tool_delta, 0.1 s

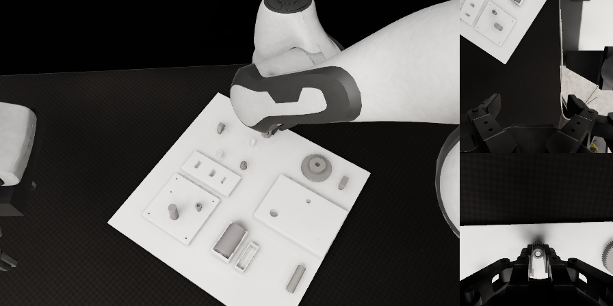R 84 732 489, 0 100 0, 82 0 -57, 14. L -243 449 167, 1 100 0, 2 0 -100, 85. Camera 771, 0 87 50, 100 0 0

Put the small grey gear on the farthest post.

R500500500500500500520
